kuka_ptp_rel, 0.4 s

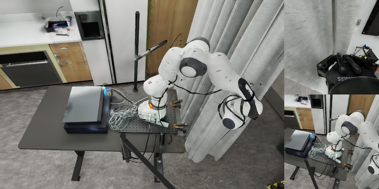R joints -57 16 33 -131 99 130 34, 613 -98 233, 76 55 -35, 58 -81 1, 8. Camera -116 -743 1155, -1 64 -77, 100 2 0

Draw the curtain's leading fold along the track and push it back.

PTP_REL {A1 -1.09, A2 2.06, A3 -1.84, A4 3.20, A5 -0.09, A6 1.11, A7 1.25}
GRIP(0.3)
